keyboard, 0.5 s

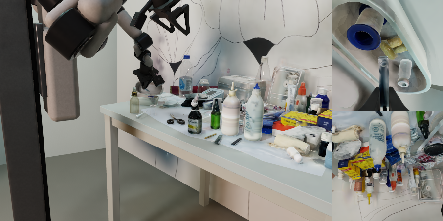R 35 32 990, 51 82 27, -44 -3 90, 89. L -98 314 1551, -11 90 42, -75 20 -63, 6. Camera 401, 0 27 96, 100 -1 0

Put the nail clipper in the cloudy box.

L> a12 f35 w17 i2 e1 l1 x5
